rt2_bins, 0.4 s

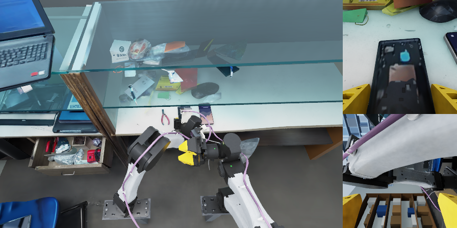R 147 -32 248, 0 100 1, 0 1 -100, 92. L 436 -73 12, 86 -1 -51, -3 -100 -1, 70. Camera -132 -1 956, 54 0 -84, -4 -100 -3

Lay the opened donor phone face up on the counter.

0 128 128 128 128 128 128 0 128 128 127 129 129 128 69
